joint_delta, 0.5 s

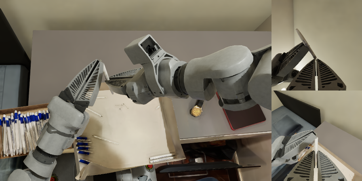R joints 38 -44 -119 -96 122 -47 -2, 610 -30 322, 36 48 -80, 66 -73 -14, 8. L joints 55 47 65 -96 119 42 1, 635 6 369, 72 -56 41, 67 71 -22, 4. Camera 372 27 881, 34 -19 -92, -14 -98 15

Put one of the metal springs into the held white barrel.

R500500500500500500500497 L500499500502500500500515
